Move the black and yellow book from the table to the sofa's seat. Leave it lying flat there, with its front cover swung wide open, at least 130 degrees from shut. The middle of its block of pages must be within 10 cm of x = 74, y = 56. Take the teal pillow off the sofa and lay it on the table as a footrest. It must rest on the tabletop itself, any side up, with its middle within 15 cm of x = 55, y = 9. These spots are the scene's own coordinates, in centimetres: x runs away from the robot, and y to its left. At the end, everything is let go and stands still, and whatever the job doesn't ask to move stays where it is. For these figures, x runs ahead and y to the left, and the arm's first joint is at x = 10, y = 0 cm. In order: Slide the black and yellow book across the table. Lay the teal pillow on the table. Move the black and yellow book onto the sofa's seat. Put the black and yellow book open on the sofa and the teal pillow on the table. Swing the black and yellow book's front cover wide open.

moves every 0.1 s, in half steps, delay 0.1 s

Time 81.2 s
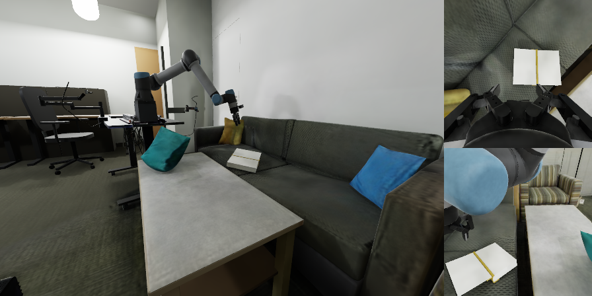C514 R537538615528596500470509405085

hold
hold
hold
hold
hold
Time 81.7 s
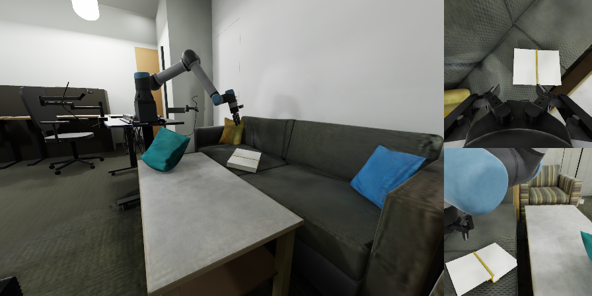C514 R537538615528596500470509405085

done
